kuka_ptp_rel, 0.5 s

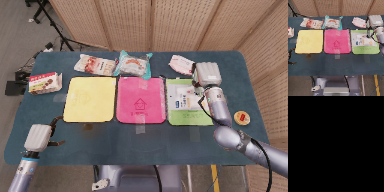R joints 49 -61 34 -103 -15 54 -60, 546 -243 249, 27 51 -82, 93 7 35, 30, tips -35 92 114, -54 121 134, -59 80 103, -62 71 73, -74 69 56. L joints -8 -71 -1 -90 88 83 7, 324 356 125, 42 -50 -76, 89 5 46, 103, tips 4 56 144, 13 150 149, 30 78 108, 41 74 87, 54 72 71. Camera 224 -23 829, 36 0 -93, 2 -100 1

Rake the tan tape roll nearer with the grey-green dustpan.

R: PTP_REL {A1 1.50, A2 -3.62, A3 -3.15, A4 0.40, A5 -29.44, A6 -18.59, A7 -0.66}
R: GRIP(0.0)
